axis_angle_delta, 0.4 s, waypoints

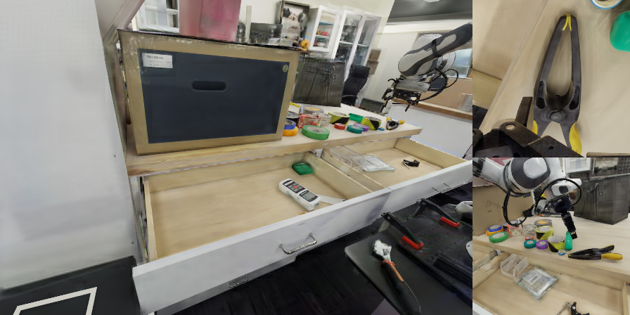R 604 -528 111, 14 -28 -95, 90 44 0, 85. Camera 32 710 309, 77 -42 -47, -43 -90 9

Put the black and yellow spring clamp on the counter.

done
